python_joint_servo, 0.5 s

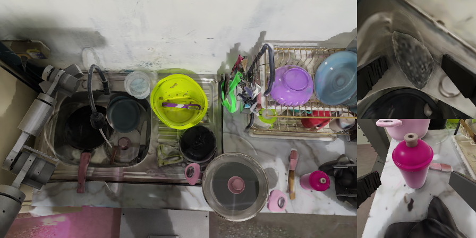R joints 81 -34 -39 -63 86 123 -103, 323 -683 268, 1 81 -59, 100 -4 -3, 96. L joints 28 80 -60 -27 -11 76 -57, 750 438 141, 27 13 -95, 55 -84 4, 74. Camera 253 -77 1362, 26 1 -96, 2 -100 0
right.servo_j([1.420, -0.601, -0.685, -1.094, 1.510, 2.147, -1.792])
right.gripper.move(0.096)
left.servo_j([0.486, 1.397, -1.044, -0.471, -0.195, 1.335, -1.001])
left.gripper.move(0.074)

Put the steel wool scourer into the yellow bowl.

left.servo_j([0.483, 1.400, -1.043, -0.454, -0.196, 1.322, -1.000])
left.gripper.move(0.005)
